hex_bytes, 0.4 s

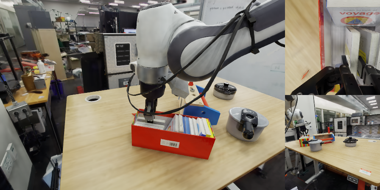R 39 300 406, 4 99 14, -22 14 -97, 22. Camera 392, 1 45 89, 100 -2 0

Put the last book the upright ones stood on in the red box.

80C7AC65A7FA7FA7EAC1D
